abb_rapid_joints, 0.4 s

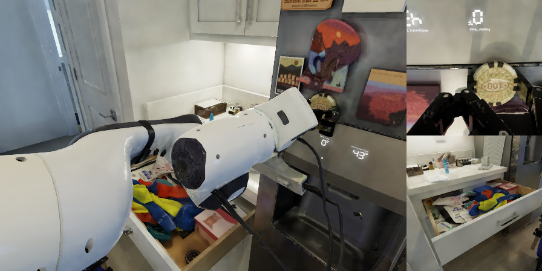R joints 30 -48 -71 -139 -18 205 -30, 442 -456 416, 92 -40 0, 40 92 -1, 54. Camera -82 -460 581, 79 43 -45, 48 -88 0
MoveAbsJ [29.9,-47.6,-71.3,-139.4,-18.4,204.6,-29.8], vmax, fine, tool0;
g_MoveTo 54.3;

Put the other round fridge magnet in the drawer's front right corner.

MoveAbsJ [24.9,-49.6,-68.3,-142.8,-19.0,203.4,-29.8], vmax, fine, tool0;
g_MoveTo 14.6;
